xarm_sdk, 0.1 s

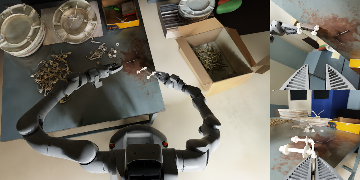R 627 -135 51, 59 77 -25, 80 -60 5, 6. L 599 133 241, 52 -72 -46, 63 69 -36, 36. Camera 4 30 1389, 34 0 -94, -2 -100 0
right.set_servo_cartesian([627.5, -134.6, 50.8, 167.7, -75.2, 65.3])
right.set_gripper_position(40)
left.set_servo_cartesian([598.8, 132.6, 241.3, -142.1, 54.1, 170.0])
left.set_gripper_position(254)

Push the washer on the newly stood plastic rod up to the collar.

right.set_servo_cartesian([626.2, -134.7, 49.1, 167.6, -75.2, 65.3])
right.set_gripper_position(48)
left.set_servo_cartesian([598.8, 132.6, 241.5, -142.0, 54.1, 170.1])
left.set_gripper_position(263)
